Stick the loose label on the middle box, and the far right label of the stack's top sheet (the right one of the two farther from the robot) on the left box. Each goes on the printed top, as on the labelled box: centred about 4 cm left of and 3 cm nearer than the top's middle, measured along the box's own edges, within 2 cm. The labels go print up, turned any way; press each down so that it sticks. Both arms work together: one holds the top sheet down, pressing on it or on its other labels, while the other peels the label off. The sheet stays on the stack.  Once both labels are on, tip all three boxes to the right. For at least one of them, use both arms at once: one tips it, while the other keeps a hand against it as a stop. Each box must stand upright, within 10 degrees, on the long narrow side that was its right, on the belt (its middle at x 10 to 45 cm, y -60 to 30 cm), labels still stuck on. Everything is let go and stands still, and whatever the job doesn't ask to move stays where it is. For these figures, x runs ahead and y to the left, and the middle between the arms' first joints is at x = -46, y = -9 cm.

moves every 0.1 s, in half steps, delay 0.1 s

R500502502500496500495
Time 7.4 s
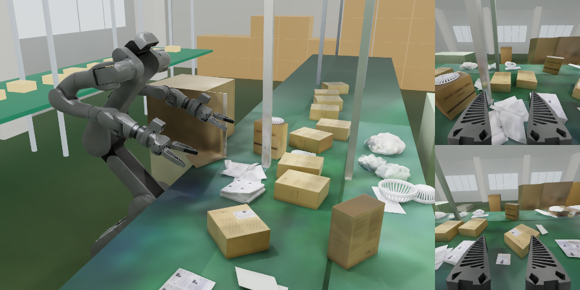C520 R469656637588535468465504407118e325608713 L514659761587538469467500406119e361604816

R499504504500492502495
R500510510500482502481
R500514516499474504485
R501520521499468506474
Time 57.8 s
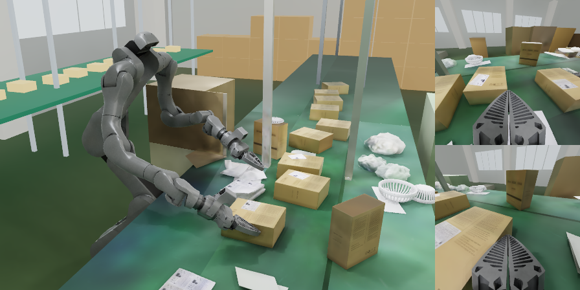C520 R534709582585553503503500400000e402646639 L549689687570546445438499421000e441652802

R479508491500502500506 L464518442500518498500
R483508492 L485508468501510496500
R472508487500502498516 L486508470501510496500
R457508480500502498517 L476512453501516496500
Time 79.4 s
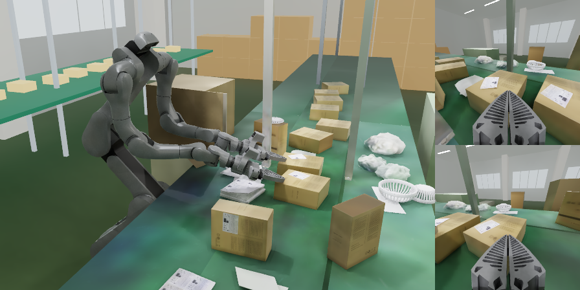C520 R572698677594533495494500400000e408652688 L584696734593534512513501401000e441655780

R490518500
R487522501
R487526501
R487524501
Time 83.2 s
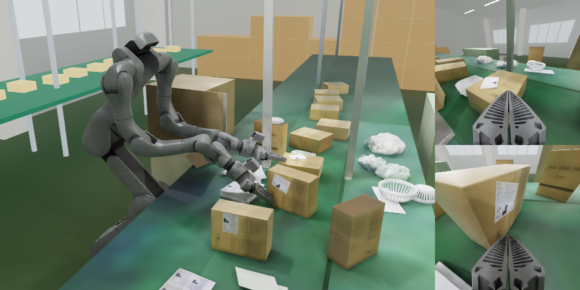C520 R558716655574565483478500402000e413651687 L584696734593534512513501401000e441655780

R471486485
R446462483499498496518
R429446486498496491518
R423434488497494485540
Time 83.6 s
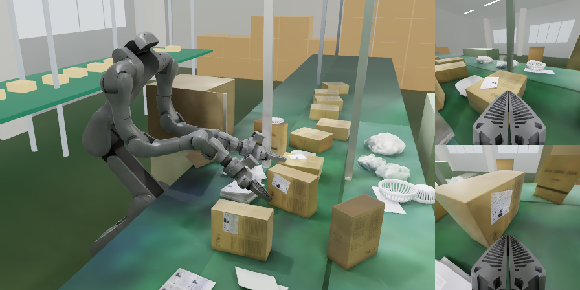C520 R553709653575564484479500402008e409652686 L584696734593534512513501401000e441655780

R424432491498494483529
R430436492498494483537
R438436494498494483524
R454458495498496489520
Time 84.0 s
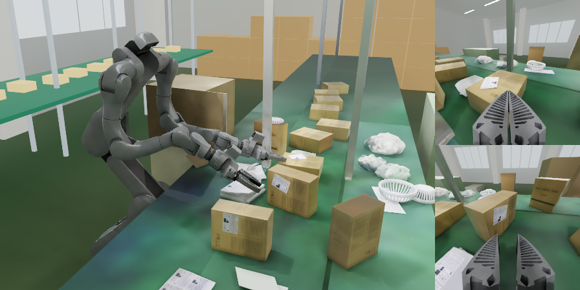C520 R540694651583554486483501401054e391655684 L584696734593534512513501401000e441655780

R468476497499498494511
R484492498499500498506
R492500498
R496502499
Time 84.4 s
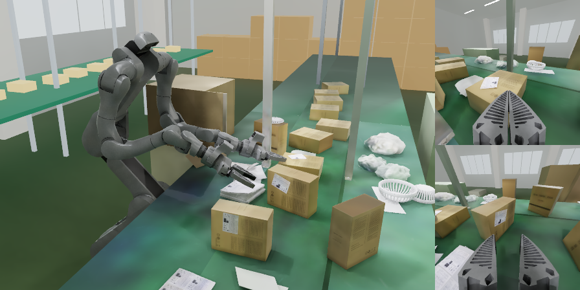C520 R536688651585550487485501401068e383655683 L584696734593534512513501401000e441655780

R497502497
R497502497
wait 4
L504506501
L509514504
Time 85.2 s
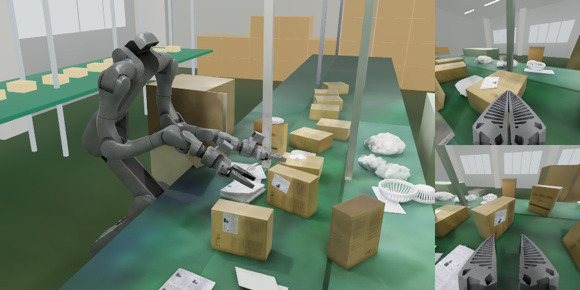C520 R535689651585550487485500401068e383655683 L584696734593534512513501401000e441655780

L506514501
L498512500
L495512497
L495512497
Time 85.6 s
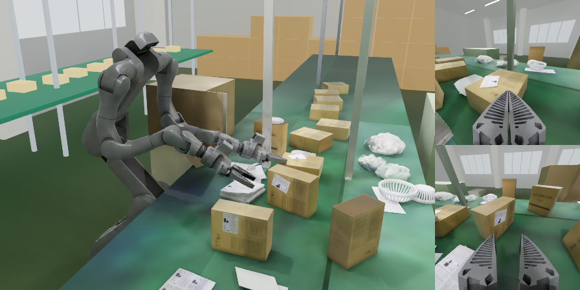C520 R535689651585550487485500401068e383655683 L585698735593534513513500401000e442655780

L493514496
L491518496
L489522495
L489524495
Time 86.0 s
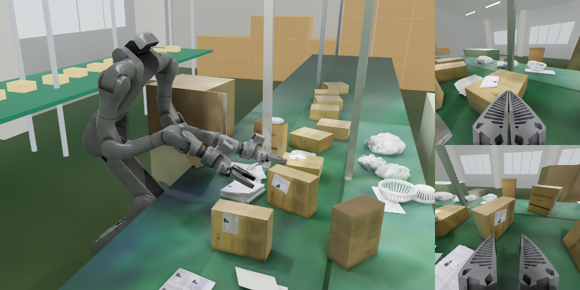C520 R535689651585550487485500401068e383655683 L585698735594532513513500401000e442655780

L489524495
L489524495
L489524495499502506500
L489524495501502506500
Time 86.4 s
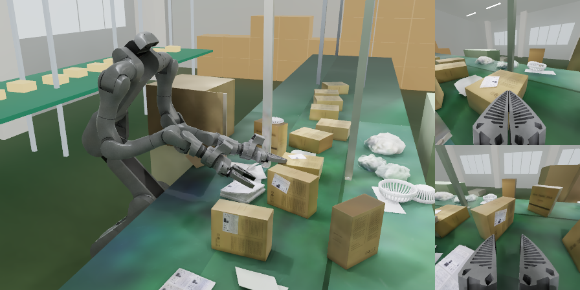C520 R535689651585550487485500401068e383655683 L585698735594532513514500401000e442655780

L489524495501502506500
L489524495501502506500
L489524495501502506500
L489524495501502506500
L489524493
L490524491
L487522485
L483522478
L480522471
L478524470
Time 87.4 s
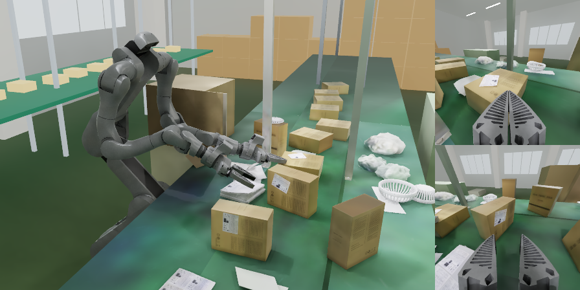C520 R535689651585550487485500401068e383655683 L584698733594532513513500401000e441655779

L478524470499504506500
L478526470499506506500
L477528468501506506500
L475528466501508506500
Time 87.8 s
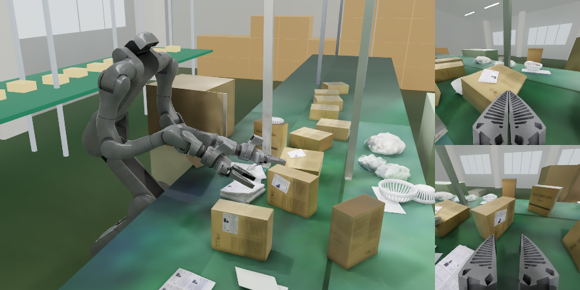C520 R535689651585550487485500401068e383655683 L582698728594532511512499401000e441655777

L476530470501508504500
L479530475501506504500
L481530477501506504500
L483530478501506504500
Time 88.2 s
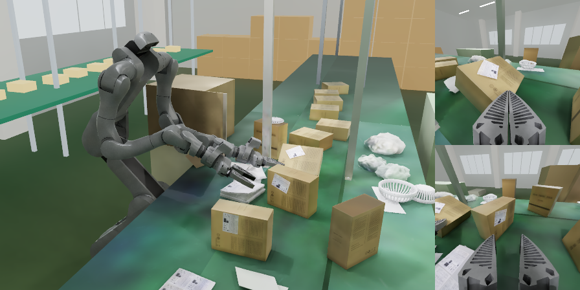C520 R535689651585550487485500401068e383655683 L579700722594532506507499400000e440655777

L482532479501506504500
L484534482501506504500
L487534485502506509500
L489534487501506515500
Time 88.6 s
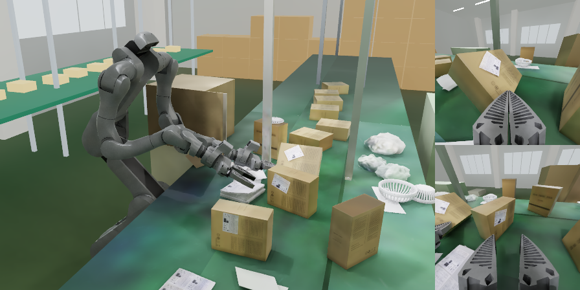C520 R535689651585550487485500401068e383655683 L577703717594534502502499400000e440655776

L490534490500506516500
L494532492502504517500
L496532493502504517500
L498530489500502518500
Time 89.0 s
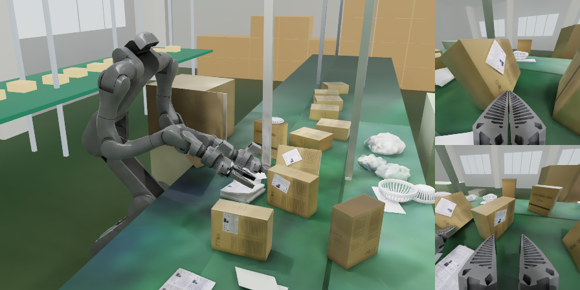C520 R535689651585550487485500401068e383655683 L576709714590543498498500400000e441655776

L498526483498502516500
L498522481499500514500e528494492
L497524485499500512500e528494494
L500524492501500513500
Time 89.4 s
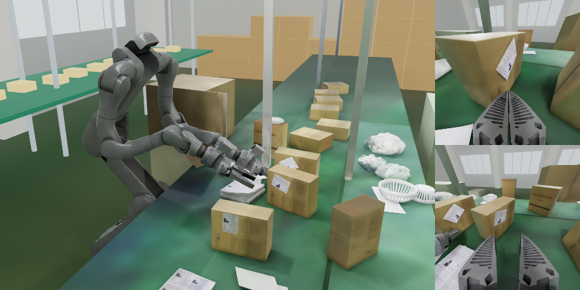C520 R535689651585550487485500401068e383655683 L575714711585552497497500400000e445654774

L488508491500500508500
L475488482
L460458478500500500515
L453438483500500498515
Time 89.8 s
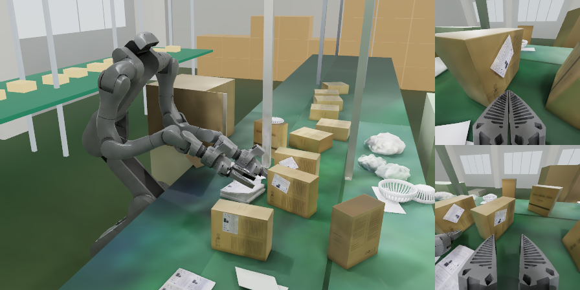C520 R535689651585550487485500401068e383655683 L573714708583555497497500400001e445654773

L453416491501500494535
L455408500499500494524
L458412503499500494530
L464422504501500494519
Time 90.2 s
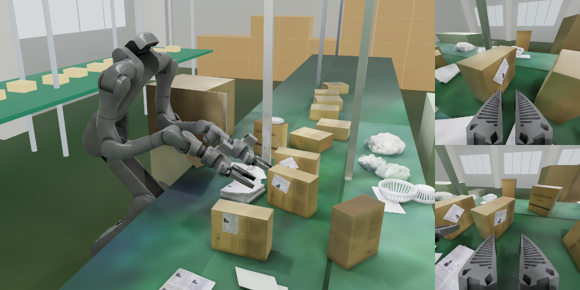C520 R535689651585550487485500401068e383655683 L564697706585552497497499400039e438655773

L473448502501500496516
L483466502500500498508e473500485
L491486504e479500485
L492498498
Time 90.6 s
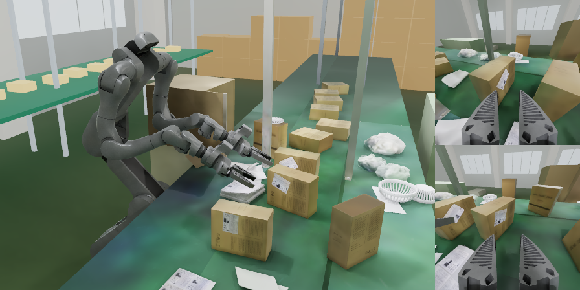C520 R535689651585550487485500401068e383655683 L560686706587549497497500400058e433655773

L496502501
hold
hold
hold
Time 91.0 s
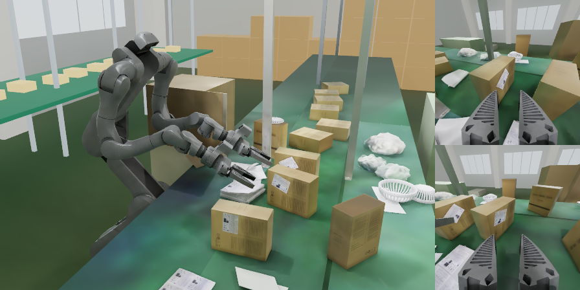C520 R535689651585550487485500401068e383655683 L560686706587550497497500400059e432655772

hold
hold
hold
hold
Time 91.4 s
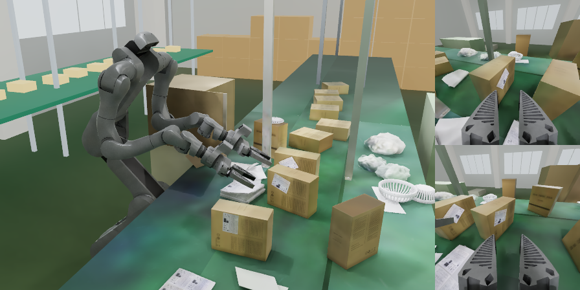C520 R535689651585550487485500401068e383655683 L560686706587550497497500400059e432655772

hold
hold
hold
hold
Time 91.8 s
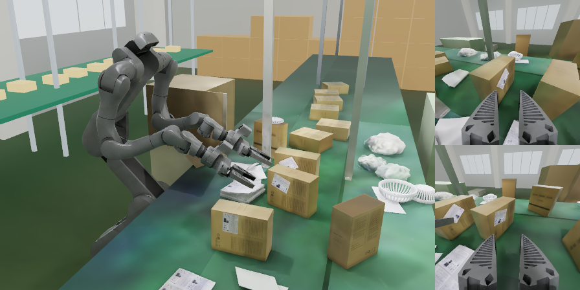C520 R535689651585550487485500401068e383655683 L560686706587550497497500400059e432655772

hold
hold
hold
hold
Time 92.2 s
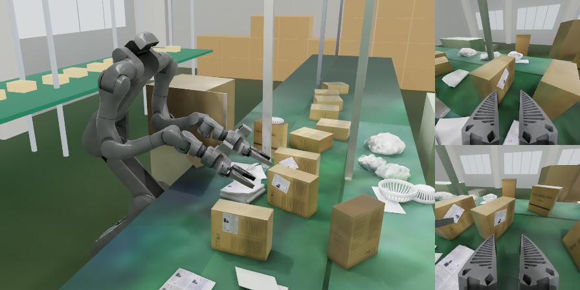C520 R535689651585550487485500401068e383655683 L560686706587550497497500400059e432655772

done
